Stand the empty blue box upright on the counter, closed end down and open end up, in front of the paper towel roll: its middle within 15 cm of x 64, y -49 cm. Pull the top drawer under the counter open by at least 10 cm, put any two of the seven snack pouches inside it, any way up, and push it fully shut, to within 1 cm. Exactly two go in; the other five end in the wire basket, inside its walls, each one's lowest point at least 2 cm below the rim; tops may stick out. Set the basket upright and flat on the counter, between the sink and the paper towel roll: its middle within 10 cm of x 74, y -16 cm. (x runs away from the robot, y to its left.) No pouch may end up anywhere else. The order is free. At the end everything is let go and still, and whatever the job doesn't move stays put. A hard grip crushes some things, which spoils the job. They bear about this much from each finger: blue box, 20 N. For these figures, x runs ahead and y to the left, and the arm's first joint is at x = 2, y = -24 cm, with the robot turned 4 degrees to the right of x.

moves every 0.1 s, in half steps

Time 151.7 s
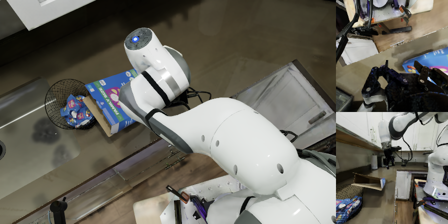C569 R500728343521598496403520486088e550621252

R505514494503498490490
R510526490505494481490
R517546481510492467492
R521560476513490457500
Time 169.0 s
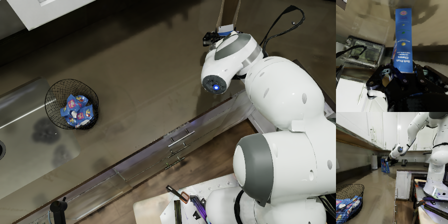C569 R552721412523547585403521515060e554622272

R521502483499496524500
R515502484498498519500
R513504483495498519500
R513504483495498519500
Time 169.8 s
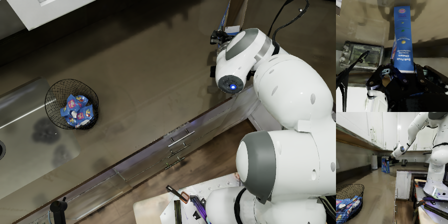C569 R556720412517548586401509515060e555622272

R502510484494498508500
R502510484494498508500
R502510484492498507500
R504506485495498504500
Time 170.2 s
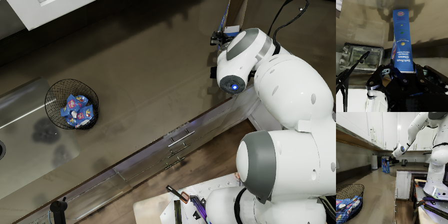C569 R556721411515550585401507514060e555622272

R505502491
R502500494
R498498496
R496496499
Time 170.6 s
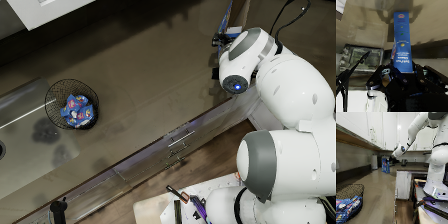C569 R557722410515551585401506513060e555622272

R496496499
R496496499
R498496499
hold
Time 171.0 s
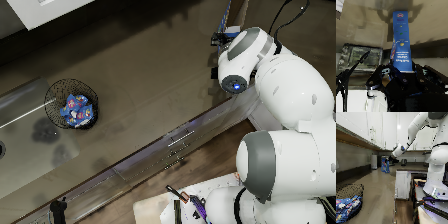C569 R556721410514550585401506513060e555622272

hold
hold
hold
hold
R507502498500500500520
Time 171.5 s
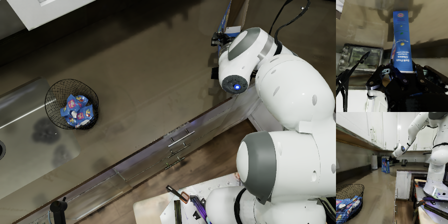C569 R556721410514550585401506513062e555622272

R512502497500500500520
R512502497500500500517
R510502497500500500508
R504502498
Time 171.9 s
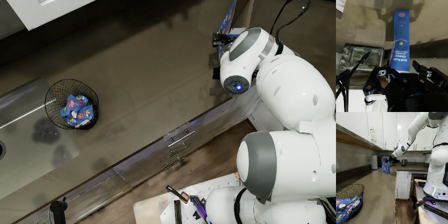C569 R557721410515550585401506513080e555622272

hold
hold
hold
hold
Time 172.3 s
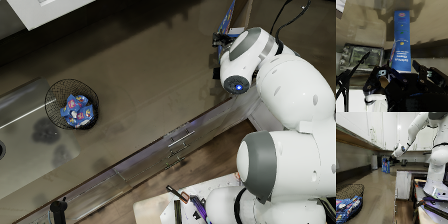C569 R557721410515550585401506513080e555622271

hold
hold
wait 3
R494484475
R489470449
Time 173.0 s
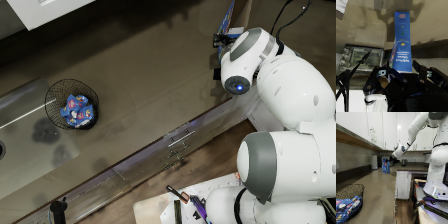C569 R558721409514551585401506513080e555622270

R480466424500502500500
R473466408500504497500
R470472408499504494500
R463498413496504492500
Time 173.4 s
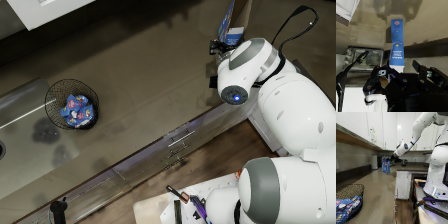C569 R553718398514552584401504514080e554621259

R460524421493506489500
R461544427491510488500
R476538449495510486500
R481542453494510485500
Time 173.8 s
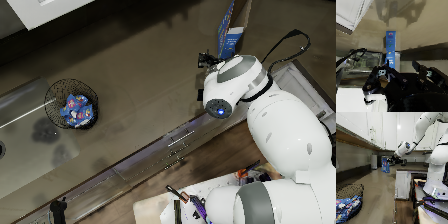C569 R544723388516555582401505516080e552621251

R481542453494512485500
R475548448492512484500
R482538458495510484500
R480540454495510484500
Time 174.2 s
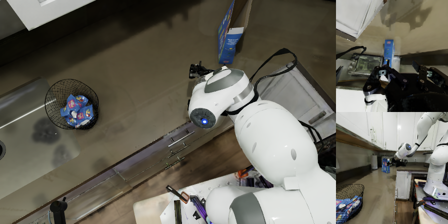C569 R538730381521558579402509519080e549622249

R477540452494510485500
R466548446492510484500
R475536458494508485500
R474538455494508485500
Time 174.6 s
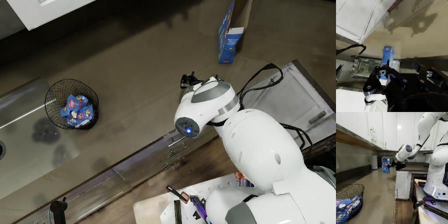C569 R532737374525560576403512522080e548622248

R473542454494510485500
R466550446492510484500
R471544455492508484500
R472546451489506481460
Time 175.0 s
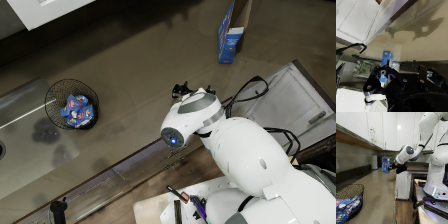C569 R526742366529561574404515525079e546622248

R473550446487504480460
R469556438486504479460
R476546449487502480460
R480544441486500476469
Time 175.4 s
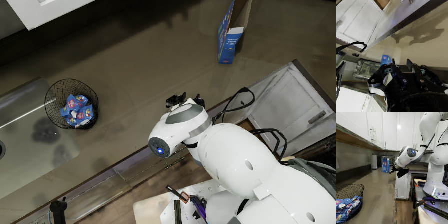C569 R521749358533563571406521525042e545622249

R483542434484496472479
R483544421482494468489
R487534435486494472500
R490532431486492469500
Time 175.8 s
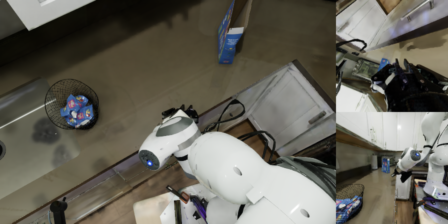C569 R517754348536563569407531520026e545622249

R492532425483490467500
R492534415481488463500
R490534409479486461500
R491534404481484460500
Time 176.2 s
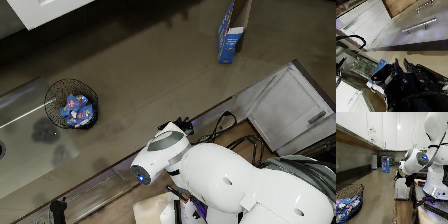C569 R514758337540563567411544511026e544622249

R491534407481486460500
R492536405479484458500
R491538404477484457500
R492534413478484460500
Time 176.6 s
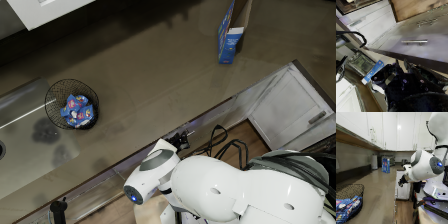C569 R512763324543561567418558500026e542623251

R492536423477480457500
R488538430476476456500
R492540451474470455500
R496542466474466455500
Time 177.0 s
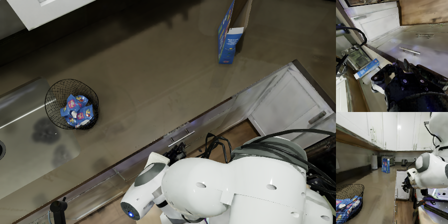C569 R511767315543560568430569483026e538623257

R497542488476462456500
R500540500476460459500
R499540507476460459500
R505540514478460460500
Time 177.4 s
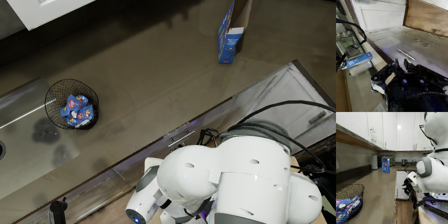C569 R509773315538559571448577463026e534624265

R508540519478460460500
R513542520478460460500
R514542518478460460500
R515542517478460460500
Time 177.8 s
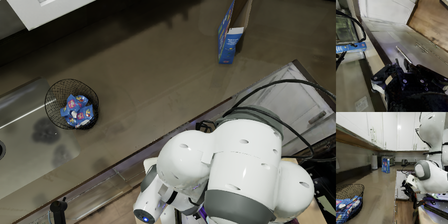C569 R509777318531560574470580448026e532626272

R515542517478460460500
R512544517478458460500
R512544517477458462500
R512546517477458462500
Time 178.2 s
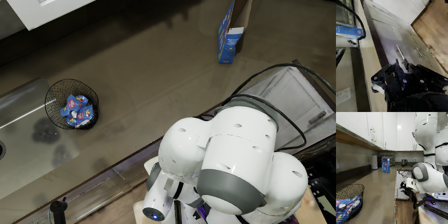C569 R510782321524562575496578437026e530628279

R512546514477460462500
R511544511477462464500
R509538507479472471500
R509534507482476474500
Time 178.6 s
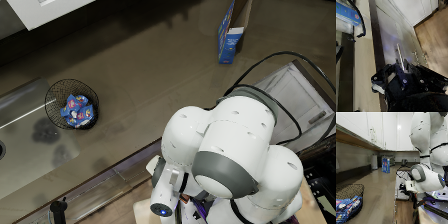C569 R511787323519565574518572433026e530630284

R507530508484478478500
R505528509484478478500
R505526509486482479500
R505526509487482480500
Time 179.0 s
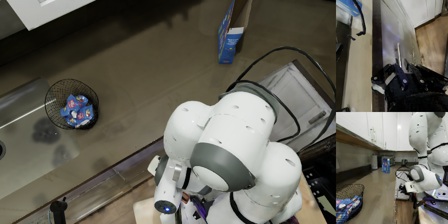C569 R511789324517566573531567432026e530631287

R504526508486482482500
R502524507488488486500
R504518505491494488500
R501514506492498491500
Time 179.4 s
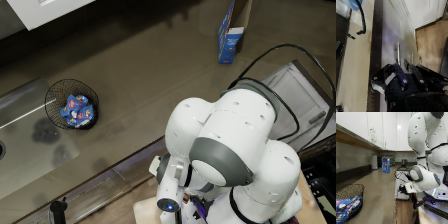C569 R511791324515568572538563433026e531632289

R499512504493498492500
R501512506495500494500
R501512506495500494500
R502512504495500496500
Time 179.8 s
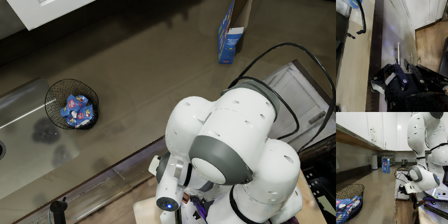C569 R511791324516568571540562432026e531632290

R500510503
R500506500
hold
hold
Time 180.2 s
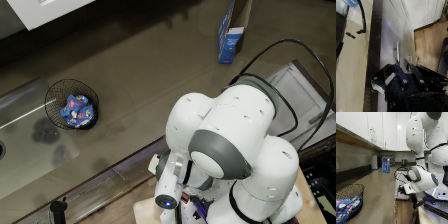C569 R511793325517569570540560431026e531633292

hold
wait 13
R503508510
R504518521
R505520519
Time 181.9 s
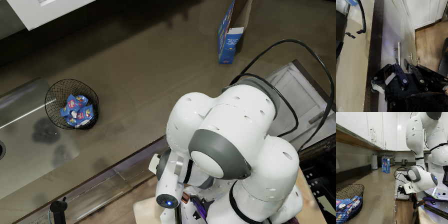C569 R511793326515569571542560432026e531633292

R506528522
R503534522
R503536522
R503534520
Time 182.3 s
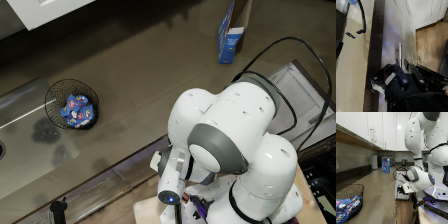C569 R512794329515569571542560432026e531634294

R502534517
R504532518
R503532520501504498500
R504532521
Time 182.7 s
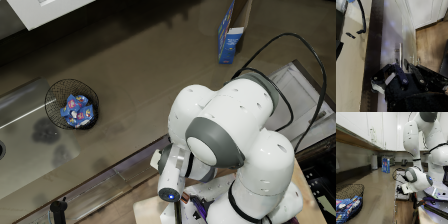C569 R512796330515570570542560432026e531636297

R505532519
R505528516
R506526512
R505522509
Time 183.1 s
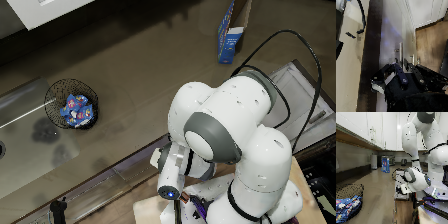C569 R512798332515570570542560432026e530637299

R504518508
R504516508
R504516508
R504516505
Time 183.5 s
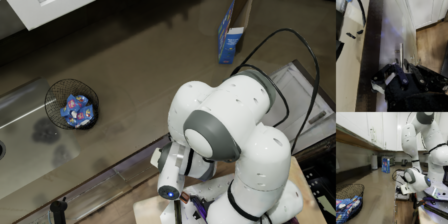C569 R513798332516569571542560432026e530639301

R500514503
R500510500
hold
hold
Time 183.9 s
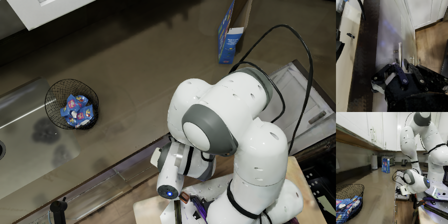C569 R513801333517569570541560431026e530641304

R498494499
R499492502
R499492502
R499492502
R499492502
R499492502
R498492499
R498494499
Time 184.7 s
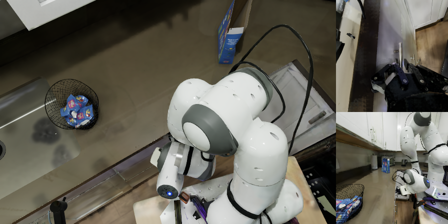C569 R513800333517569570541560431026e530641303

R500496497
R502498497
R504498495
R504500495
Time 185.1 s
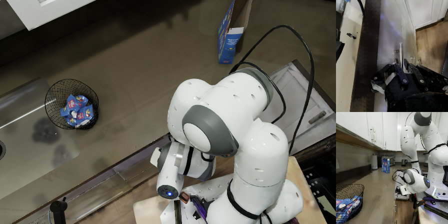C569 R513800333516569571541560432026e530640303

hold
hold
hold
hold
hold
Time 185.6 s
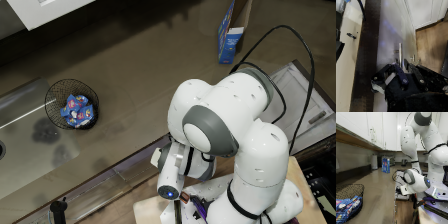C569 R513800333517569571541560432026e530640303

R498500499500500500474
R498500499500500500474
R498500499500500500478
R498500499499500502488
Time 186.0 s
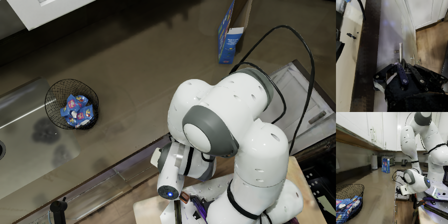C569 R513800333516569571541560432012e530640303

R498502499499500502488
R498502499499500502488
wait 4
R508502483498502496490
R517502468498504493490
R528502454497506488490
R537500440497508485490
R542500429495508481490
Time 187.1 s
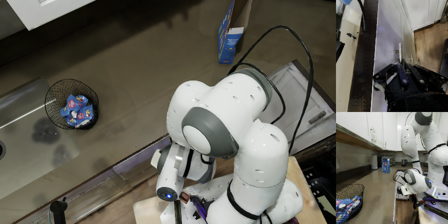C569 R515800330520569569540559430012e529640302

R544500427496506479490
R535500441496502482490
R530500448496502482490
R527500455498502483490
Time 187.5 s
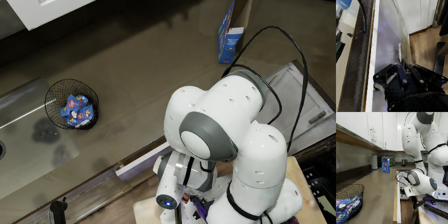C569 R519800322525570567541555427012e527640301

R523500460498502483490
R521500466499500484490
R519500469499500484490
R516500472499500484490
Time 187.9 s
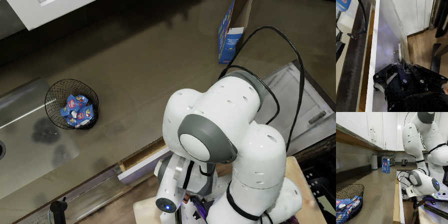C569 R521800319528570566541554426012e526640300

R516500472501500483490
R516500472501500483490
R518500471501500483490
R514500475499498484490
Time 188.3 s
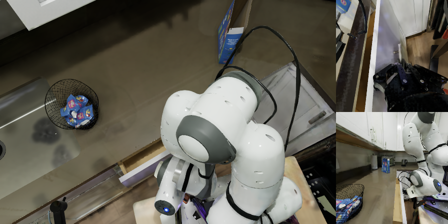C569 R523800317531569566541552426012e525640300

R512500479500498487490
R509500485500498487490
R509500485500498487490
R509500485500498487490
R509500485500498487490
R509500485500498487490
R509500485500498487490
R509500485500498487514
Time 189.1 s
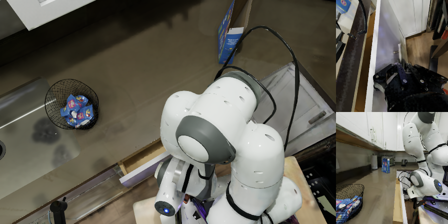C569 R523800316531569566541552426012e525640300

R509500485500498487510
R509500485500498487510
R507500491501498488500
R507502498500498490500
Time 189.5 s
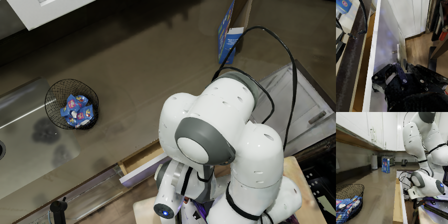C569 R523799314532568566543551426022e524640299

R506504499501498493500
R504506501
R504506501
R503506500
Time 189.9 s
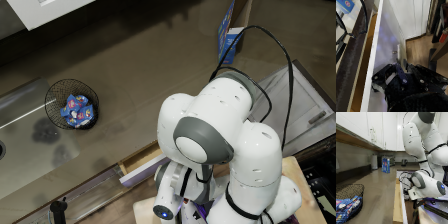C569 R524799314533567567546551427022e523641300

R503506500
R504506498
R496486492
R487466485
